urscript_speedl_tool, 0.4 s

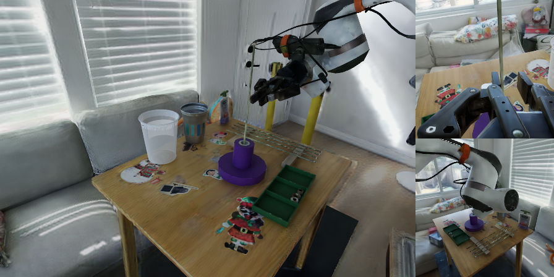R 135 213 602, -75 29 -59, -59 12 80, 28. Camera 424, 1 48 88, 100 -2 0

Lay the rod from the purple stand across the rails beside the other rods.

speedl(in_tool([-0.036, 0.002, 0.032, 0.11, 0.27, -0.12]), a=5)
rq_move(174)
